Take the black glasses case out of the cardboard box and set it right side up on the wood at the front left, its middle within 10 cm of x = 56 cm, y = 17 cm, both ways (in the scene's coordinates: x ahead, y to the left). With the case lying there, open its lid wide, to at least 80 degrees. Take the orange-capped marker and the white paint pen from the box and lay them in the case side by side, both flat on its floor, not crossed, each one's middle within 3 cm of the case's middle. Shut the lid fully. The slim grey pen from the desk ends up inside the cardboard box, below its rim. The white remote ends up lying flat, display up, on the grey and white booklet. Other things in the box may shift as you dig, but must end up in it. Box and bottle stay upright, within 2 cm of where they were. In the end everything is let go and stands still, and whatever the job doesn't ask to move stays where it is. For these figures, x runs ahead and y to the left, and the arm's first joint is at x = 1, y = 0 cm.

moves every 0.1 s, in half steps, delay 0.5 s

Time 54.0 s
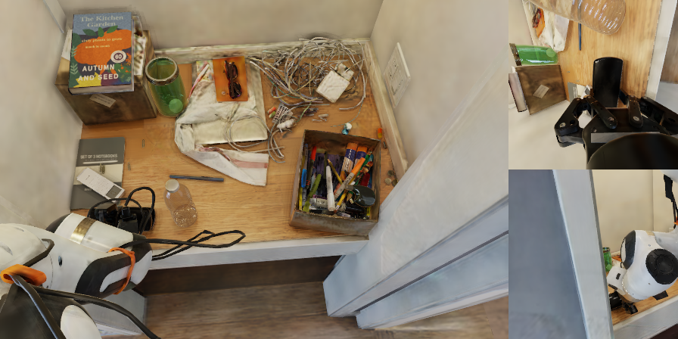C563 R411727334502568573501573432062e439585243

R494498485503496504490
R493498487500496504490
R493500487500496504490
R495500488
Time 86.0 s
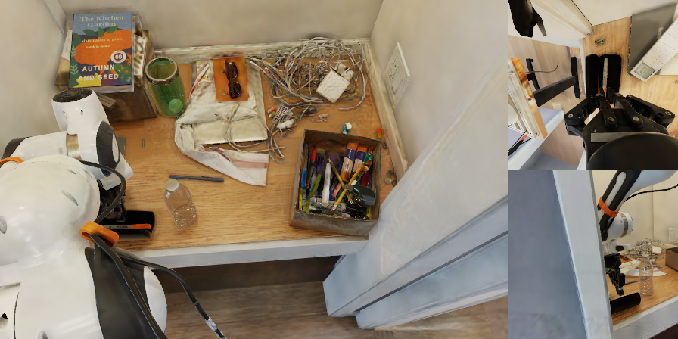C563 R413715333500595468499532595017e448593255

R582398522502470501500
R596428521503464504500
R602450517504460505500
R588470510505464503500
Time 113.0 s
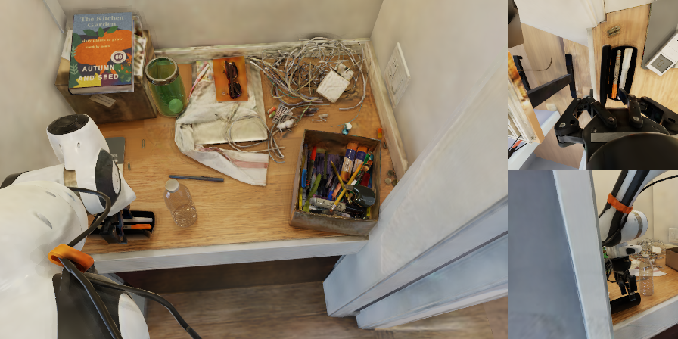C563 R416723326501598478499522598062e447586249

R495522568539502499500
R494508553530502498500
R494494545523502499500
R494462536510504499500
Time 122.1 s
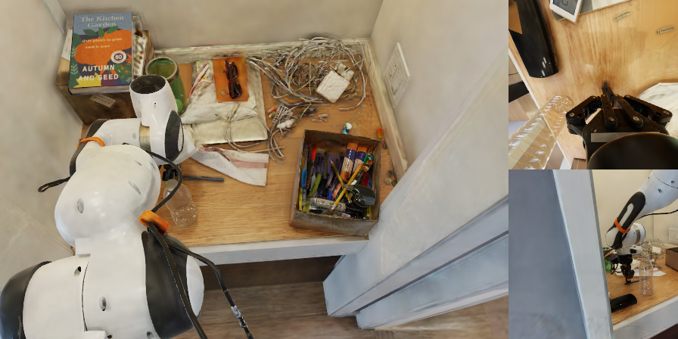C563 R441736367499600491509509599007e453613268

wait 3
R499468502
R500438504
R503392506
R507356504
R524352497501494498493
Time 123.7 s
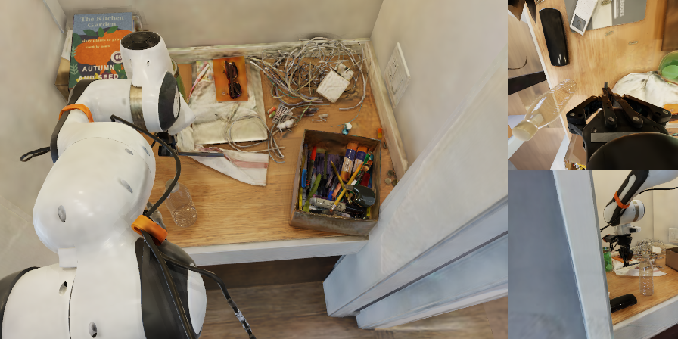C563 R448707370498600493494507600007e457601262

R563470473505464498493
R570470472507462499493
R577472472508458498493
R564478476508464498493
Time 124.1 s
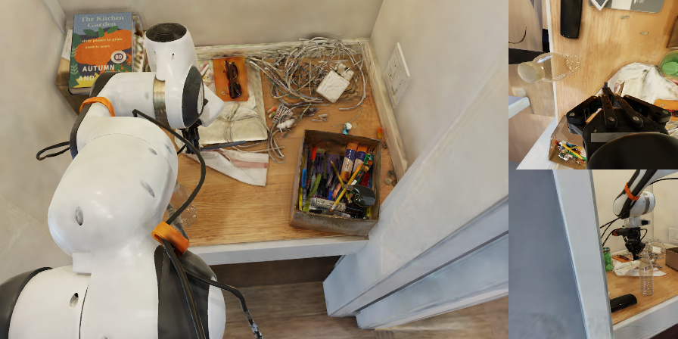C563 R460703368500600492476507597007e461596260

R570478472505464498493
R575480471504462500493
R574480472504464502493
R583484470502462501493
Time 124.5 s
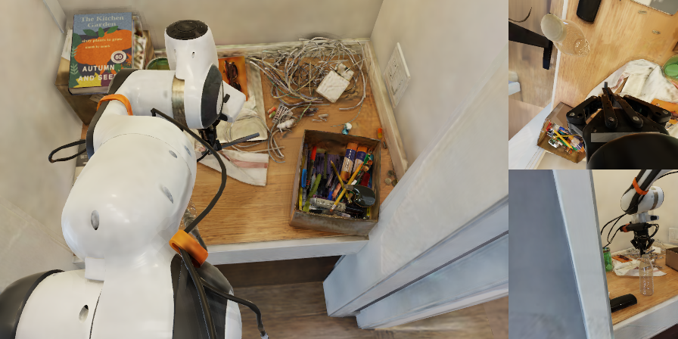C563 R472699366500600493455506589007e466592257

R588486468502460501493
R582488467502462501493
R584490464499462502493
R586492463499460502493
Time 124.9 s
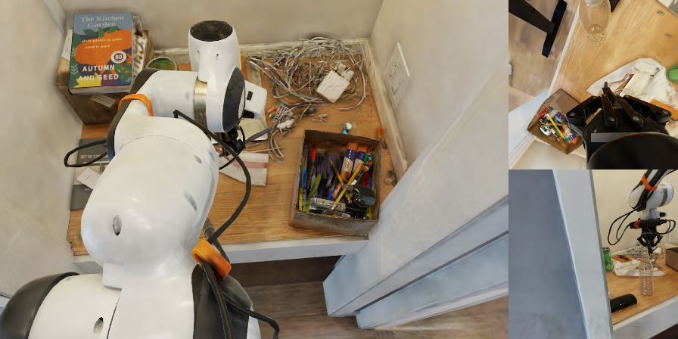C563 R481698364500600494442505581007e470590256

R582492463497462501493
R583492461497462501493
R585492462497460501493
R581490465497462501493
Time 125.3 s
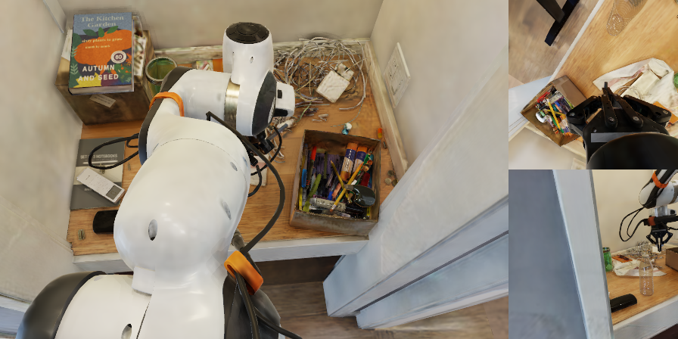C563 R496697361498600493426503567007e476590254

R584490466497462501493
R588490468497460501493
R583490473497462501493
R587496475496460500493
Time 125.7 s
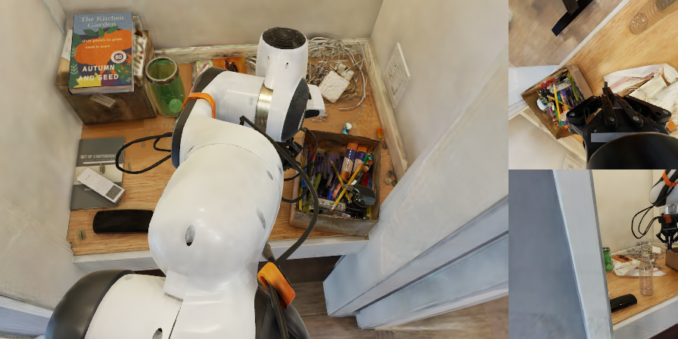C563 R508698357497600492416502554007e481590254

R590500477496458500493
R582504483496462500493
R574530486496470500493
R567552486491476500493
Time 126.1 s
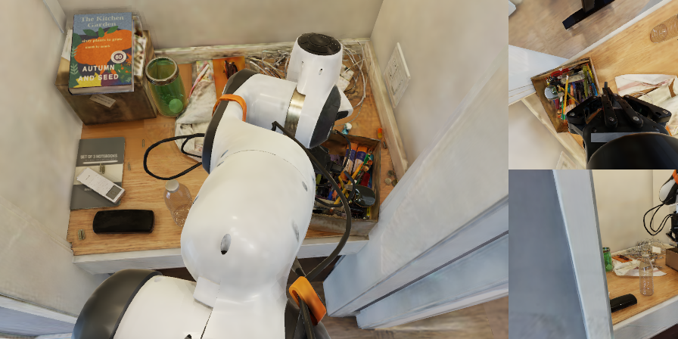C563 R521697353497599490407501537007e486590252

R551556489492482498493
R537564495492488498493
R525562500492492498493
R520556502493494496493
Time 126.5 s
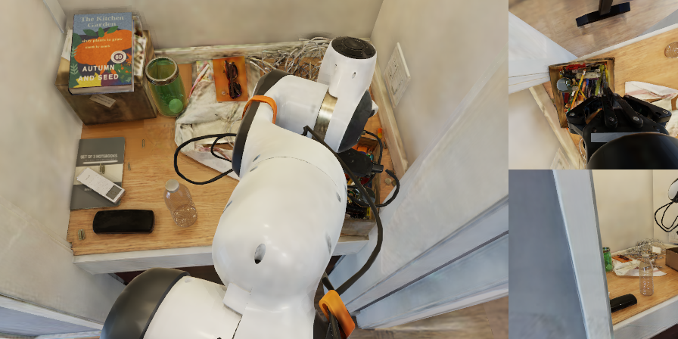C563 R534699348496599487402499518007e491593253

R519548503493496496493
R517530502496498495493
R517522502
R517518502
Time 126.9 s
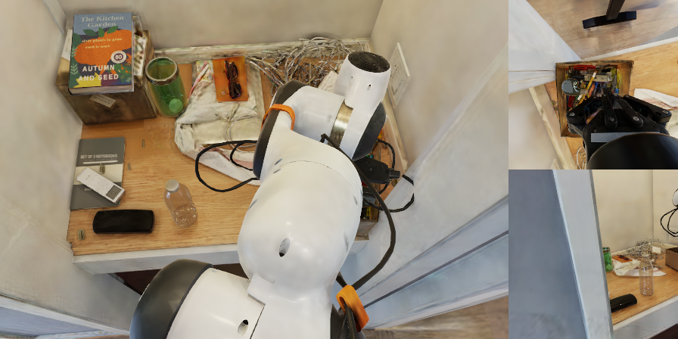C563 R538707346496598483401498513007e494598255

R515518501
R514522499
R512524500
R512526500
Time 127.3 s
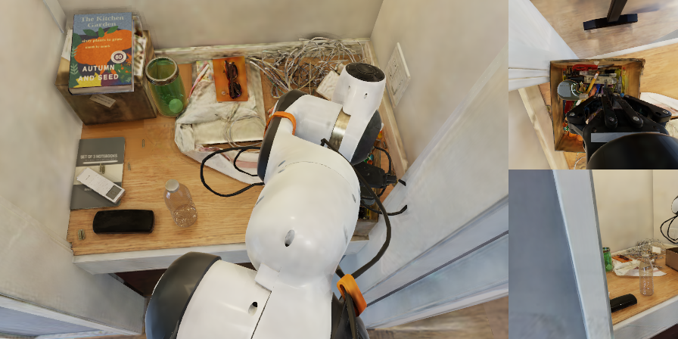C563 R538714347496598481401498513007e495602258

R510526503501496494493
R511518506501496494493
R512510507503498495493
R511504508503498495493
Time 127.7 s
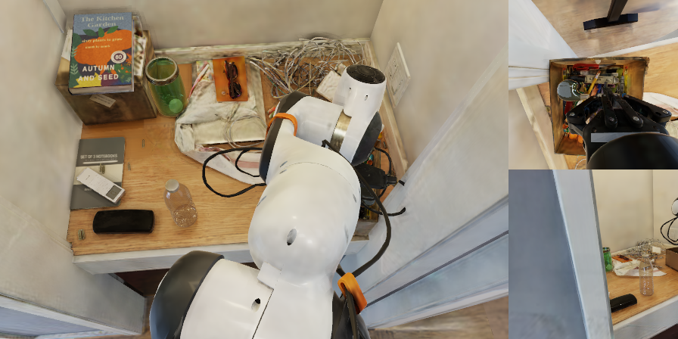C563 R539717346495598480401498513007e496604259

R511502508504498493493
R511500508504498493493
R511500508504498493493
R508502507503498495493
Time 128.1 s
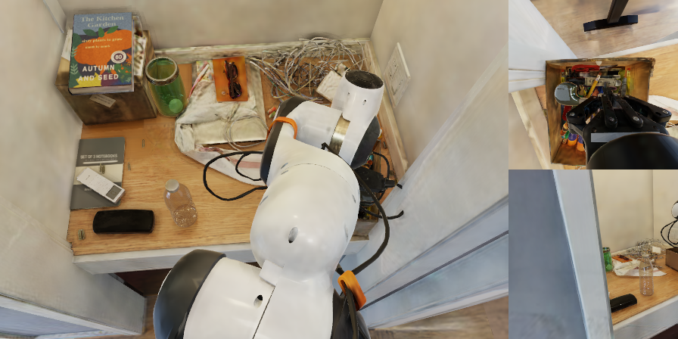C563 R539719346495598479401498513007e496605259

R505502503
hold
hold
hold
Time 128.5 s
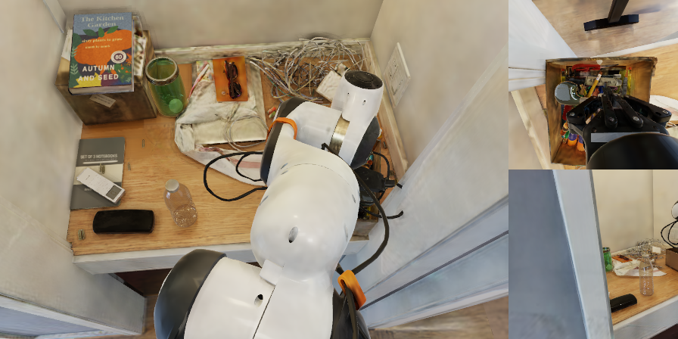C563 R540719346496598480401499512007e496606260

hold
hold
hold
hold
